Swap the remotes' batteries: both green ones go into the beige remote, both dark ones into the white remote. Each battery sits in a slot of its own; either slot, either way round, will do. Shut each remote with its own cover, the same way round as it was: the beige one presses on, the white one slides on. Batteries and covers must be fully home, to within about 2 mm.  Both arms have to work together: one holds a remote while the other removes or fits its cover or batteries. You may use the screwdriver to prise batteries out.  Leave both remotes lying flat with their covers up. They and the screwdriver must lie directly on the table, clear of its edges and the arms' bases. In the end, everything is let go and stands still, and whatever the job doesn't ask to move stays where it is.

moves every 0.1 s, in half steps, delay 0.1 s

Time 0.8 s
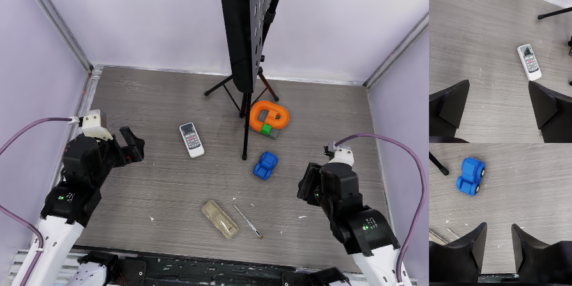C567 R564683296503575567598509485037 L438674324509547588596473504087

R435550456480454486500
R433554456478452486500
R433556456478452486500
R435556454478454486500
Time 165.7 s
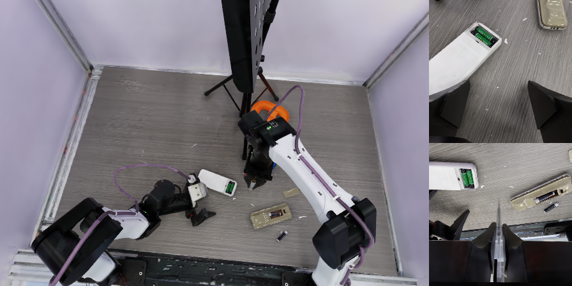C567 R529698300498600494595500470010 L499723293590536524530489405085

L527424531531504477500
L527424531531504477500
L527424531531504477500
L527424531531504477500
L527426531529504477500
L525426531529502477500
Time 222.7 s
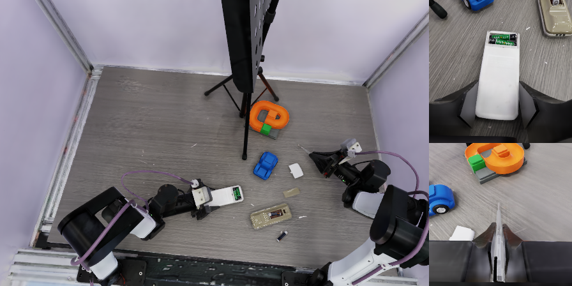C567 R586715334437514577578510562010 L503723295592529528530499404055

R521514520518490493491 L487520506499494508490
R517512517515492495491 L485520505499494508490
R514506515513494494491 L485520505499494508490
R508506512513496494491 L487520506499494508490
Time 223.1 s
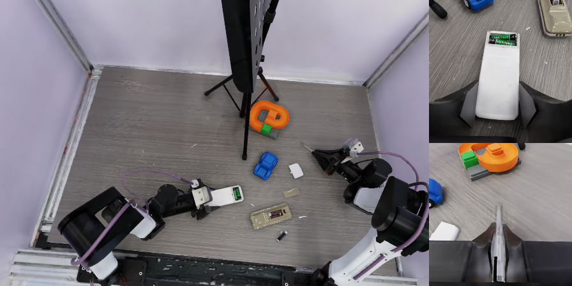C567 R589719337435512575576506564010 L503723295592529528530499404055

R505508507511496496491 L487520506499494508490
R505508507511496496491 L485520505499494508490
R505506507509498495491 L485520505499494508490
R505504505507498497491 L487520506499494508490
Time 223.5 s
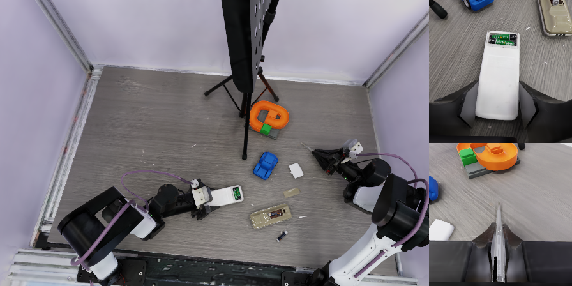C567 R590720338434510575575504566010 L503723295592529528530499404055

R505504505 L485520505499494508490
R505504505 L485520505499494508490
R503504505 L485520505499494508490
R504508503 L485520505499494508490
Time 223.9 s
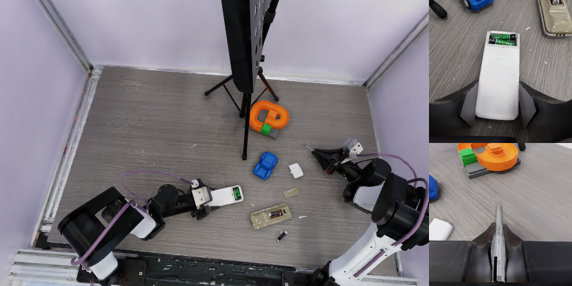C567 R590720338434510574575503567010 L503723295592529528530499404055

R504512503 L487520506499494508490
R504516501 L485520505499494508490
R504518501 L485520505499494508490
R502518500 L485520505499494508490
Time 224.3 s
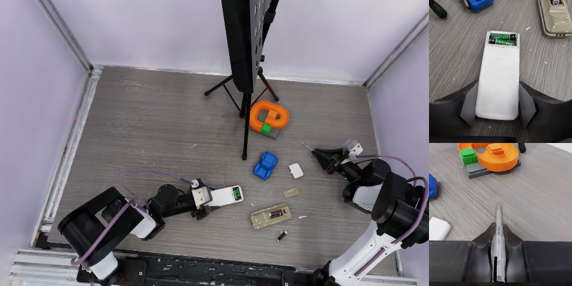C567 R590720338433508573574500568010 L503723295592529528530499404055

R502516500496504501491 L485520505499494508490
R502516500493504503491 L487520506499494508490
R502516498493504503491 L485520505499494508490
R502516498493504503491 L485520505499494508490
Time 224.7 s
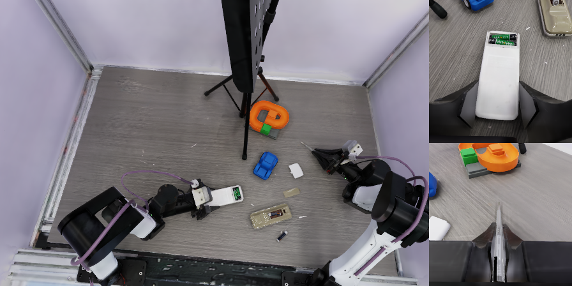C567 R590720338432508573573498568010 L503723295592529528530499404055

R502516498493504503491 L487520506499494508490
R502516498493504503491 L485520505499494508490
R502516498493504503491 L485520505499494508490
R502514498493504503491 L485520505499494508490
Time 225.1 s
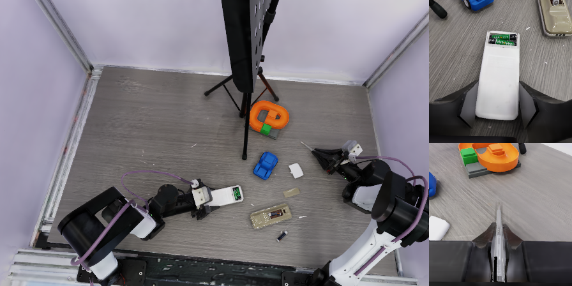C567 R590721338432507573573498568010 L503723295592529528530499404055

R502514498493504503491 L487520506499494508490
R502512498493504503491 L487520506499494508490
R500512498493504503491 L485520505499494508490
R502510498493504503491 L485520505499494508490
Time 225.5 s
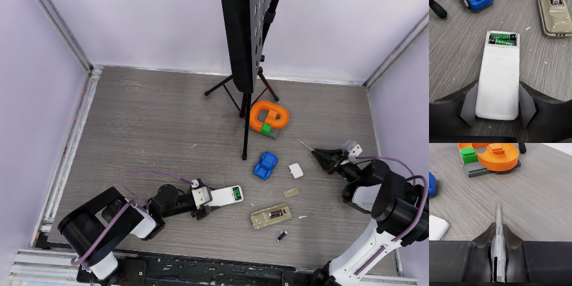C567 R590721338432507573573498568010 L503724295592529528530499404055

R500508498493504503491 L485520505499494508490
R500508498493504503491 L487520506499494508490
R500506500495504503491 L485520505499494508490
R500504500 L485520505499494508490
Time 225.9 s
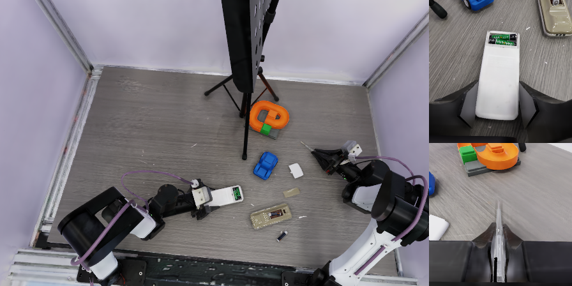C567 R590722338433508573574499568010 L503724295592529528530499404055

L485520505499494508490
L485520505499494508490
L485520505499494508490
L487520506499494508490
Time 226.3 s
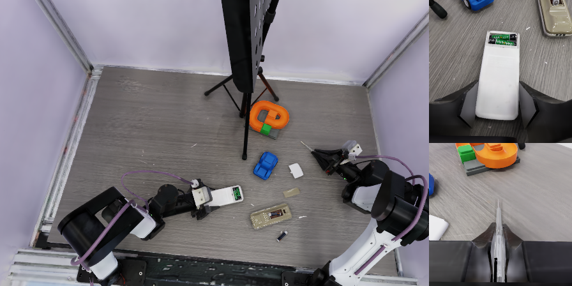C567 R591722338433508574575501567010 L503724295592529528530499404055

L487520506499494508490
L487520506499494508490
R498498498500498500525 L487520506499494508490
R500498498500498502525 L485520505499494508490
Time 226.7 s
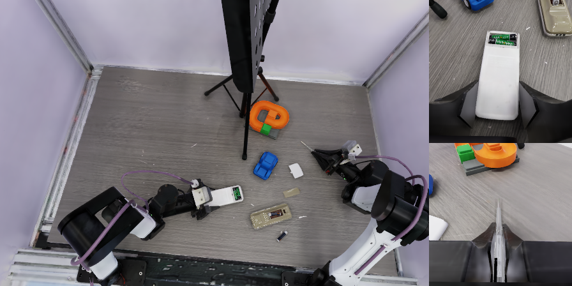C567 R591722338434508575575501566011 L503724295592529528530499404055

R500498498500498502523 L485520505499494508490
L485520505499494508490
R500482498 L487520506499494508490
R500466498 L485520505499494508490
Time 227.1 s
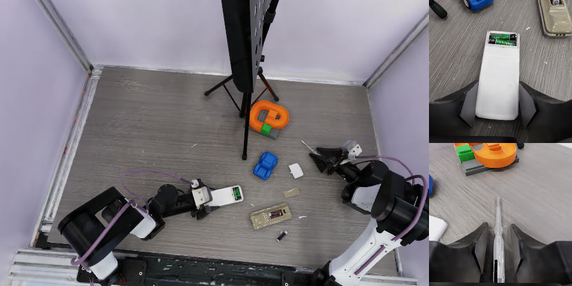C567 R591722338434508575575501566033 L503724295592529528530499404055

R500452498 L485520505499494508490
R500438498 L485520505499494508490
R498442498 L487520506499494508490
R496444499509494497500 L485520505499494508490
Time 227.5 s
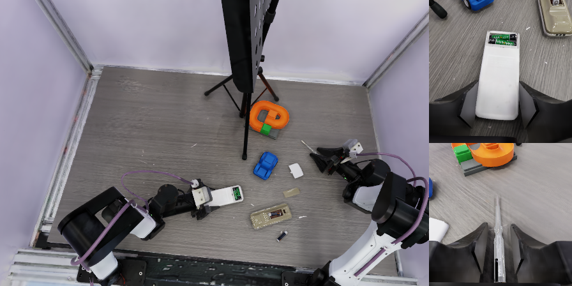C567 R591722338436512576577507563034 L503724295592529528530499404055

R496444501515492495500 L485520505499494508490
R496444501517490495500 L487520506499494508490
R496444501518490493500 L487520506499494508490
R495444503518490493500 L487520506499494508490
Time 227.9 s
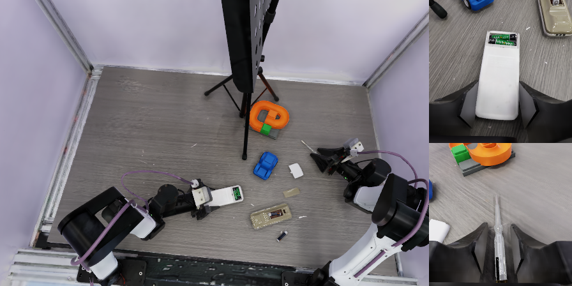C567 R591722338437513577578509562034 L503724295592529528530499404055

R495446503519490493500 L485520505499494508490
R495454503518490493500 L485520505499494508490
R496470501513490496500 L487520506499494508490
R496484501509492497500 L487520506499494508490
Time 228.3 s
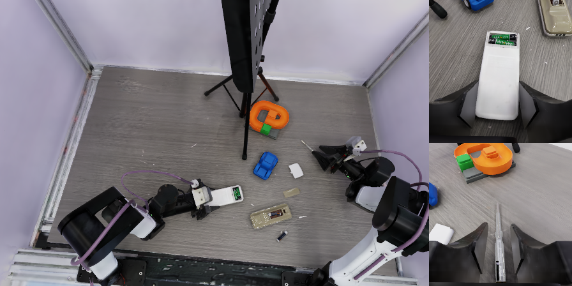C567 R591717338436511576577505564034 L503724295592529528530499404055

R500490502507496497500 L485520505499494508490
R501494504507498497500 L487520506499494508490
R503496507 L487520506499494508490
R503498505 L485520505499494508490
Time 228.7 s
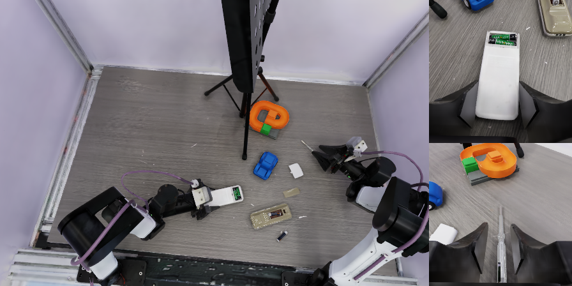C567 R590715338434509574575503566034 L503724295592529528530499404055

R503502505 L485520505499494508490
R503504505 L487520506499494508490
R503504505 L487520506499494508490
R502504502 L487520506499494508490
R502504502 L485520505499494508490
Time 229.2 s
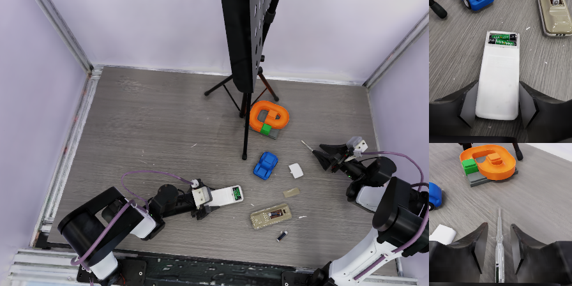C567 R591714338434508574575501567034 L503724295592529528530499404055

R502506500 L485520505499494508490
R500506500 L487520506499494508490
R500506500 L485520505499494508490
R487486494 L487520506499494508490
R472466487 L485520505499494508490
R448454474494502499486 L487520506499494508490
R430446461490502498486 L487520506499494508490
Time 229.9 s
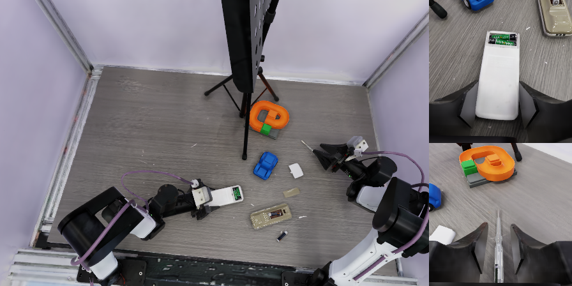C567 R590713338434508575575501566032 L503724295592529528530499404055

R428458461488502498489 L487520506499494508490
R432478459475508493500 L485520505499494508490
R437500456459514489500 L487520506499494508490
R432510449448518483500 L487520506499494508490
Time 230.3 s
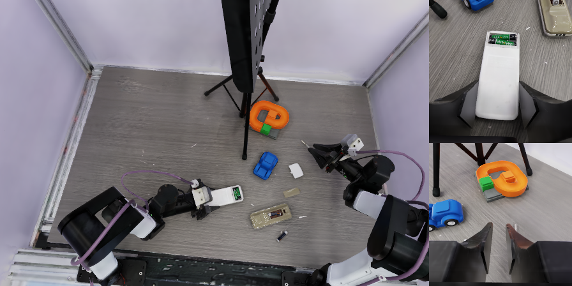C567 R580703334434512575575500566020 L503724295592529528530499404055

R429514443443518478500 L485520505499494508490
R432532437437520477500 L487520506499494508490
R440544437433522476500 L485520505499494508490
R444542439436524474500 L485520505499494508490
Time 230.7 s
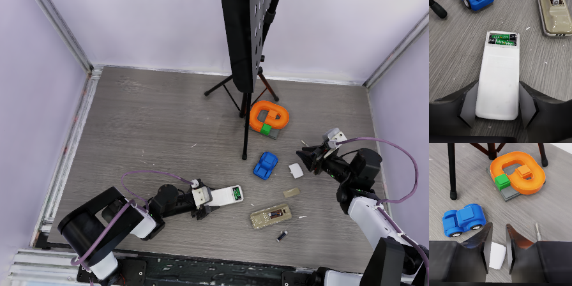C567 R568699329440532574579505562020 L503724295592529528530499404055

R447528442438524471500 L487520506499494508490
R450520440442524471500 L487520506499494508490
R452516441442526471500 L485520505499494508490
R454520439442528471500 L485520505499494508490
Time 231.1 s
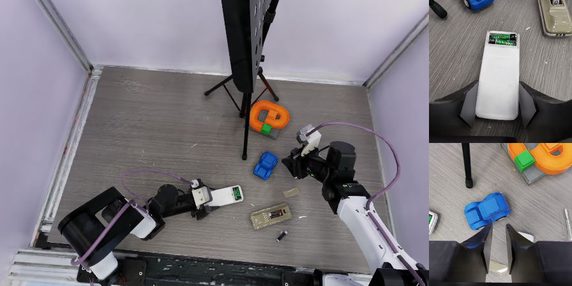C567 R556701323450556565583510555020 L503724295592529528530499405055

R454520437442528471500 L485520505499494508490
R454522437442528469500 L487520506499494508490
R457528435440528469500 L487520506499494508490
R459536434440528469500 L485520505499494508490
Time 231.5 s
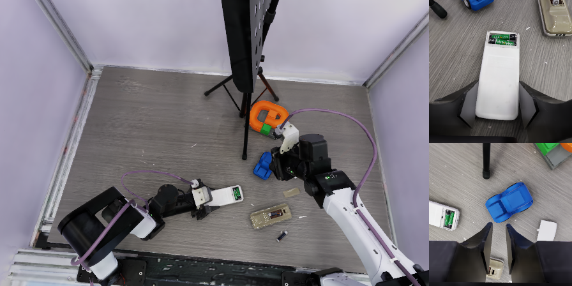C567 R545700317461575554588511547020 L503724295592529528530499405055

R459536432441528467500 L487520506499494508490
R459534432443528467500 L487520506499494508490
R457532431443528466500 L487520506499494508490
R460534430445526466500 L487520506499494508490
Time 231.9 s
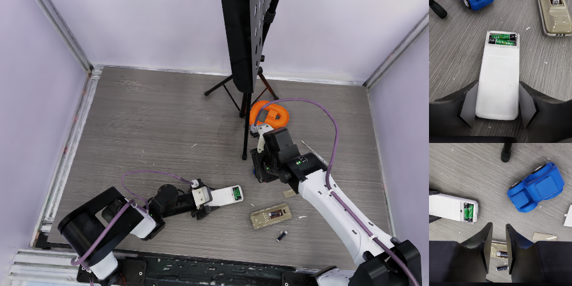C567 R534703311474590536592511537020 L503724295592529528530499405055

R464534431445526466500 L487520506499494508490
R484528440458520472500 L485520505499494508490
R491528446462518473500 L485520505499494508490
R497526449466516474500 L487520506499494508490
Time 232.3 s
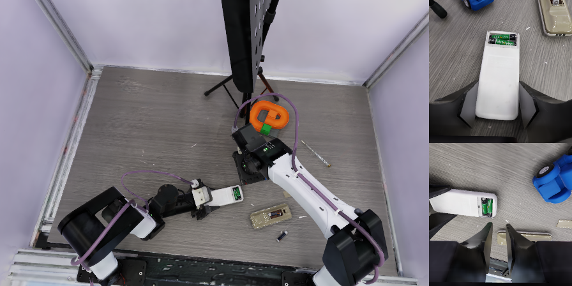C567 R525707305487598516596508528020 L503724295592529528530499405055

R492524456468514476500 L487520506499494508490
R491524460471510479500 L487520506499494508490
R501524462479508482500 L485520505499494508490
R506520467484506485500 L487520506499494508490
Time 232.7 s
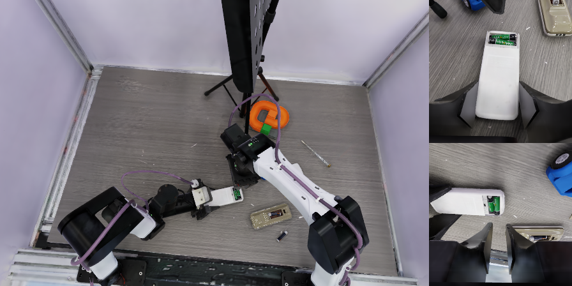C567 R522711302494600506597505522020 L503724295592529528530499405055

R505518470490504488500 L487520506499494508490
R505520472492502490500 L487520506499494508490
R505526474492500490500 L485520505499494508490
R507530475490500488500 L485520505499494508490
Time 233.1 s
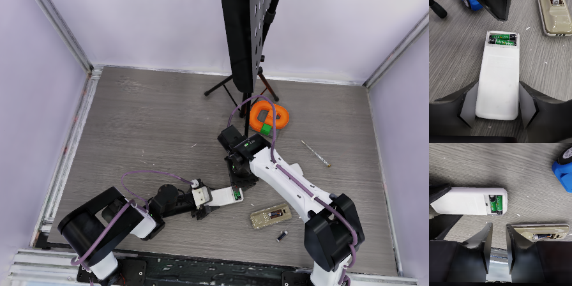C567 R521711301495600504598504520020 L503724295592529528530499405055

R509530473490500488500 L485520505499494508490
R511528473490500488500 L487520506499494508490
R510522475492500490500 L487520506499494508490
R512518478494500491500 L485520505499494508490
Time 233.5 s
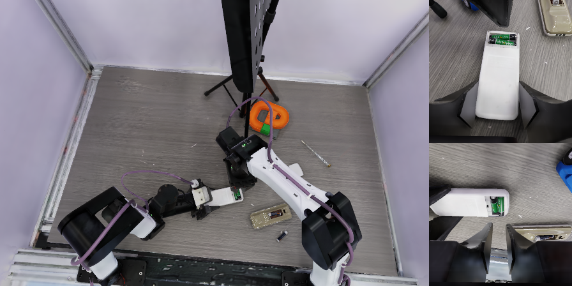C567 R520713300496600502598504520020 L503724295592529528530499405055

R512518478494500491500 L485520505499494508490
R512518476494500491500 L485520505499494508490
R512516478494500491500 L487520506499494508490
R511510486495500493500 L487520506499494508490
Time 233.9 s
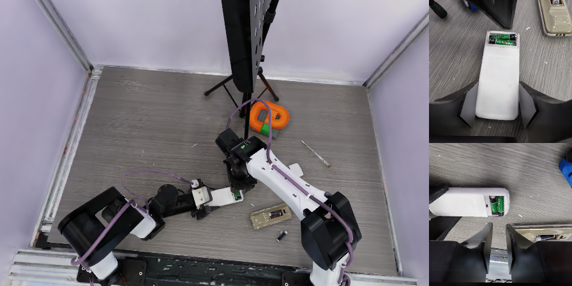C567 R521714299497600501598503520020 L503724295592529528530499405055

R507504495 L487520506499494508490
R506502499 L487520506499494508490
R507502497 L487520506499494508490
R505500497 L487520506499494508490
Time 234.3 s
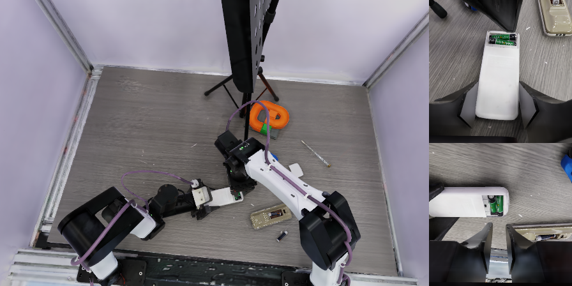C567 R521715298499600500598501520020 L503724295592529528530499405055

R505500497 L487520506499494508490
R502498498 L487520506499494508490
L485520505499494508490
L487520506499494508490
L487520506499494508490
L485520505499494508490
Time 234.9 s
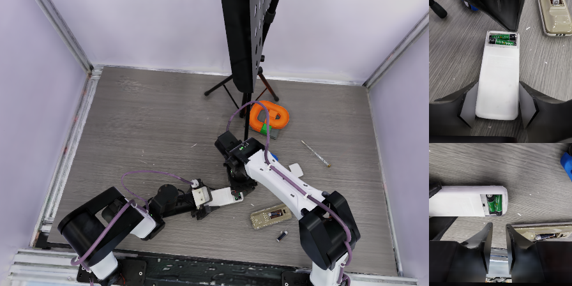C567 R522715298500600499598500520020 L503724295592529528530499405055

L487520506499494508490
R500506500 L487520506499494508490
R498514500500502500500 L485520505499494508490
R498522500 L487520506499494508490
R498526500502504500500 L487520506499494508490
R495524503 L487520506499494508490
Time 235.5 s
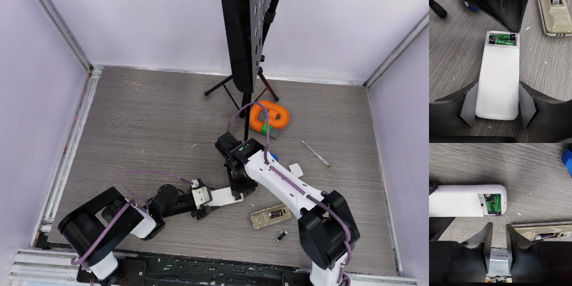C567 R522717297501600498598500519020 L503724295592529528530499405055

R495520505 L487520506499494508490
R492516511506502503500 L485520505499494508490
R492518509 L485520505499494508490
R492518509 L485520505499494508490
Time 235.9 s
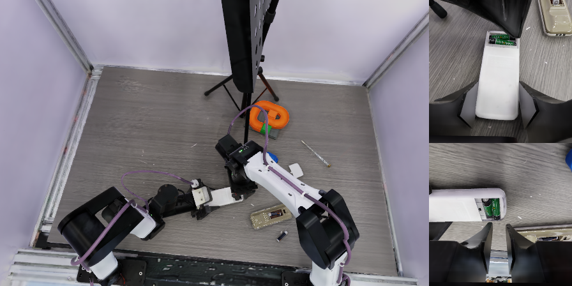C567 R522719296501600498598499518020 L503724295592529528530499405055

R495520507 L487520506499494508490
R493520507 L487520506499494508490
R495516507 L487520506499494508490
R492512509 L487520506499494508490
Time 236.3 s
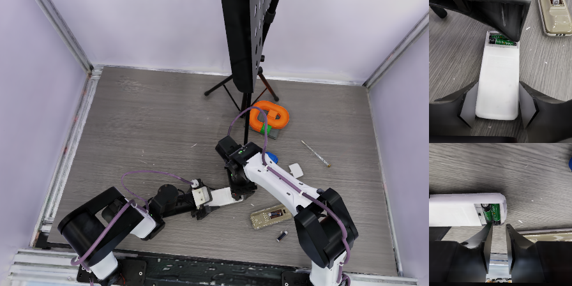C567 R522721296501600498598499518020 L503724295592529528530499405055

R493508507 L487520506499494508490
R495508507 L487520506499494508490
R495508507 L485520505499494508490
R495508507 L485520505499494508490
R495508507 L485520505499494508490
R495508507 L487520506499494508490
R495506507 L487520506499494508490
R495506507 L485520505499494508490
R495504505 L487520506499494508490
